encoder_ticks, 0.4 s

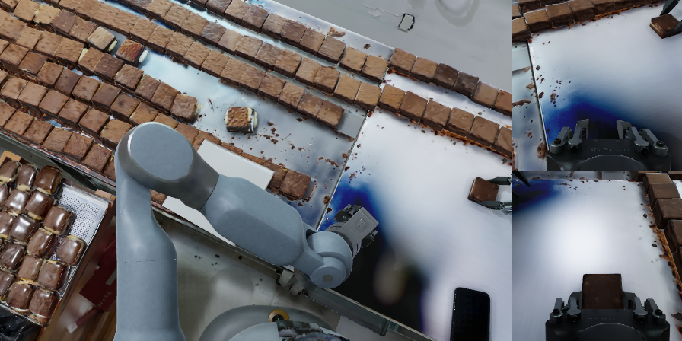R joints -140 -12 88 67 50 8 -69, 464 -457 14, 21 58 -79, 94 -34 0, 55. L joints 140 82 -94 -119 -131 0 -59, 377 -167 28, 49 -40 -77, -67 -74 -3, 42. Camera 110 66 1070, 32 3 -95, 9 -100 0
459,1908,3044,2813,2619,2143,1267,55,3642,2977,974,693,557,2050,1381,42

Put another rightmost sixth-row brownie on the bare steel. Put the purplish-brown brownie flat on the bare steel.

505,1916,3063,2850,2601,2079,1245,66,3615,2881,901,659,508,2120,1368,75
